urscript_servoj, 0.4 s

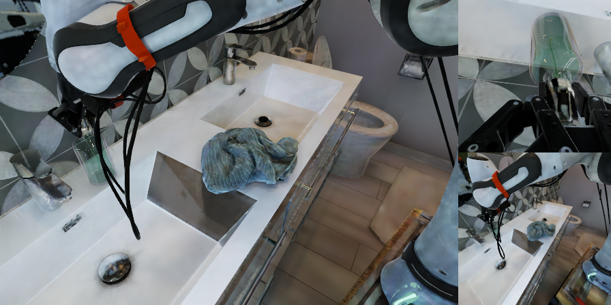R joints 30 26 4 -88 -8 135 12, 651 416 154, 31 15 -94, -45 89 0, 31. Camera 61 493 518, 58 -49 -65, -64 -77 1
servoj([0.5238, 0.4538, 0.0649, -1.5408, -0.1343, 2.3634, 0.2086])
rq_move(162)

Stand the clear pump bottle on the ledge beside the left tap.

servoj([0.5294, 0.4675, 0.0638, -1.5427, -0.1444, 2.4060, 0.2129])
rq_move(254)
